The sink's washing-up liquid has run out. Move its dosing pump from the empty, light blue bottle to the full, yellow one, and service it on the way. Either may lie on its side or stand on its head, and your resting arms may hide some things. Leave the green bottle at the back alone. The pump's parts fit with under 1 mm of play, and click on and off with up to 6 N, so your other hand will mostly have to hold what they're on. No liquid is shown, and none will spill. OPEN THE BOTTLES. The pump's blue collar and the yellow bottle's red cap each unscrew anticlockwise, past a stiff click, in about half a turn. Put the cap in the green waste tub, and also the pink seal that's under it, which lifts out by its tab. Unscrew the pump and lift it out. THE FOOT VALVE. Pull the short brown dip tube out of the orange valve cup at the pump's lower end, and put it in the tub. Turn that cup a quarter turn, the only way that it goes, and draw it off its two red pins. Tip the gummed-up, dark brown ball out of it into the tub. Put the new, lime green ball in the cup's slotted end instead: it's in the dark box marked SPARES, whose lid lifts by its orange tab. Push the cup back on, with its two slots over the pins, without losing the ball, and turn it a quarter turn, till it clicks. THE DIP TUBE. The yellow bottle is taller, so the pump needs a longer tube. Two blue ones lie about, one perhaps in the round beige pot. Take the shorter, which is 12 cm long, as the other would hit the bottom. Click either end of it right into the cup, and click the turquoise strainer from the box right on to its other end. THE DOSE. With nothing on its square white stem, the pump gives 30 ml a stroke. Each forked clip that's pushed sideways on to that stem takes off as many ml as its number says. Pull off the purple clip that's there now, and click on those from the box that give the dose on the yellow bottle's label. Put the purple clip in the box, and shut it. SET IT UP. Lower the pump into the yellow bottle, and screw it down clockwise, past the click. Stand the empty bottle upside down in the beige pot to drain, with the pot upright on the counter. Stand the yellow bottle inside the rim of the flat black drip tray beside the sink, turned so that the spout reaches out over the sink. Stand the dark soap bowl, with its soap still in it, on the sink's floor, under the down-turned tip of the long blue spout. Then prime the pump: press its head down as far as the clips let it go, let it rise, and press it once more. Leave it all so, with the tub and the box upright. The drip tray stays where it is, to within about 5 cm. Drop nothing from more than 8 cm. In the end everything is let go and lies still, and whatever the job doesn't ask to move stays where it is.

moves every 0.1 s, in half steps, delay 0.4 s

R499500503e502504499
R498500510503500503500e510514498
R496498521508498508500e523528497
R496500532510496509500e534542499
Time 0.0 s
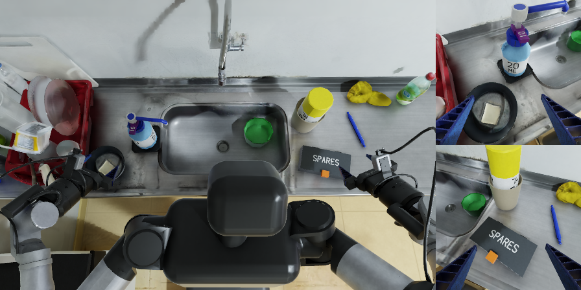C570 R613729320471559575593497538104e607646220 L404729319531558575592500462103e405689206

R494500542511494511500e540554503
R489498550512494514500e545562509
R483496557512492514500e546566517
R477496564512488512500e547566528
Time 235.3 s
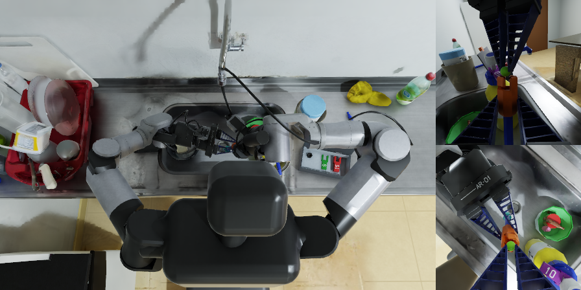C570 R519737336470591530570500572013e602667311 L519746337597502478478516404028e415705311

hold
R499500498500500500540
R499500498500500500540
R500500500500500500540
R500500500500500500540
R500500500500500500530
R500498500500500500514
hold
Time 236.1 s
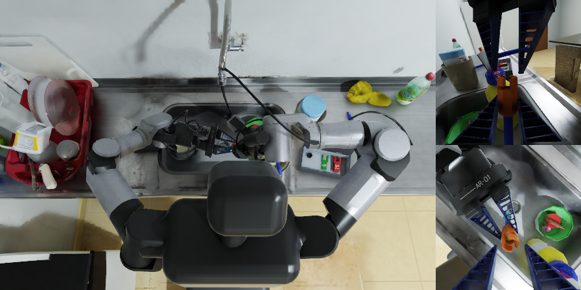C570 R519737336470591530570500572064e602667311 L519746337597502478478516404028e415705311

hold
hold
hold
hold
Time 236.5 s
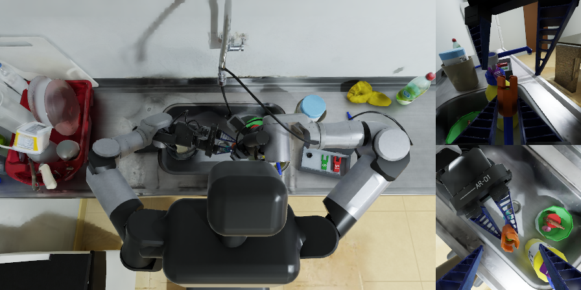C570 R519738336470591530570500572085e602666311 L519746337597502478478516404028e415705311

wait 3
R522496510494518496500e499494498
R569480525478558490500e500482494
R600464527470584485500e500472489
R579462517476568489500e500476489
R532480508490530496500e500490496
R508496503498508501500
hold
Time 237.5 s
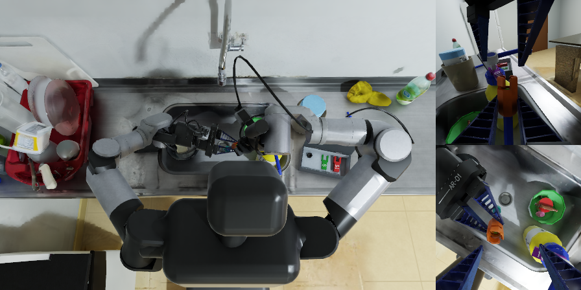C570 R532734339486596524591502542085e602664311 L519746337597502478478516404028e415705311

hold
hold
R523504503491522499500e504502498
R574508510472568496500e514506492
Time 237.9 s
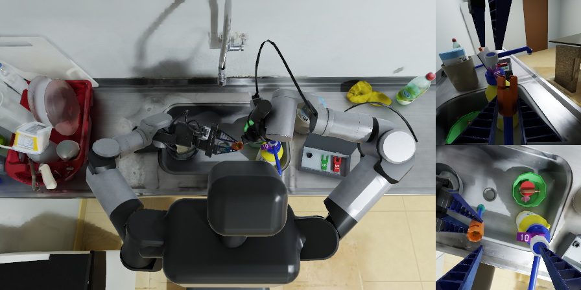C570 R536731340491597522595503530085e602662310 L519746337597502478478516404028e415705311

R610508510459602495500e522508486
R591504505466584497500e521506487
R542500502486536497500e508504494
R509500501497508499500
